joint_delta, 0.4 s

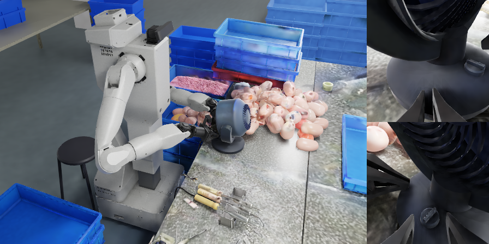R joints -13 -55 51 127 -49 -19 -18, 462 -47 63, 70 61 -37, 66 -75 0, 36. L joints -10 22 -15 -116 11 20 30, 497 47 36, 62 -75 -23, -77 -64 -1, 9. Camera 805 -1510 1166, -28 78 -56, 94 34 0

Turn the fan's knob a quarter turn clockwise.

R500513507475530551522499 L494500495513494494495501
